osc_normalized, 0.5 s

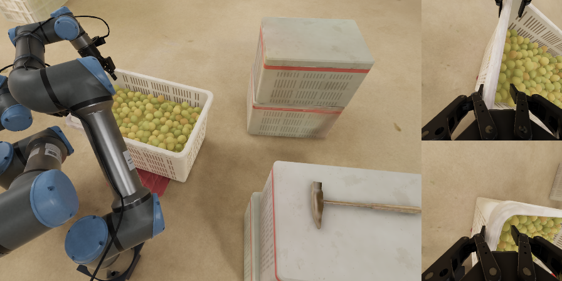R 526 308 274, 5 -42 -91, 46 -80 40, 56. L 307 248 282, 52 -13 -84, 45 -80 40, 56. Camera 42 -585 1073, 48 32 -82, 56 -83 0

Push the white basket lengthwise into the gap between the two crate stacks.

[-0.005, 0.009, -0.016, 0.000, 0.000, 0.000, -0.29, -0.002, 0.004, -0.013, 0.000, 0.000, 0.000, -0.28]
